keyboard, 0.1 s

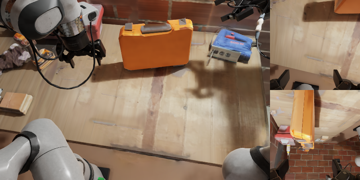R 271 576 694, -89 46 -5, 6 1 -100, 89. L -216 595 479, 0 100 0, 100 0 6, 90. Camera 915, -7 85 53, 100 8 0

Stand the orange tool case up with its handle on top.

-
